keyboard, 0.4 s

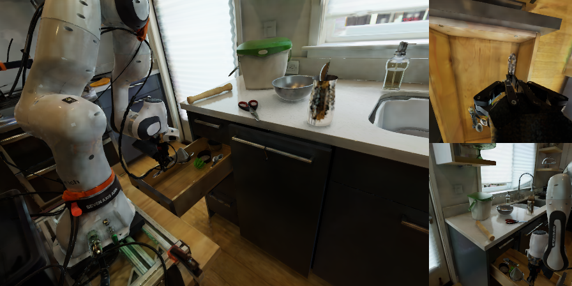R -322 582 812, -14 99 5, -78 -14 61, 14. Camera 368, -7 50 86, 99 13 0

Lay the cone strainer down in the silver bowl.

> d31 r87 s3 k4 q4 l6 x14
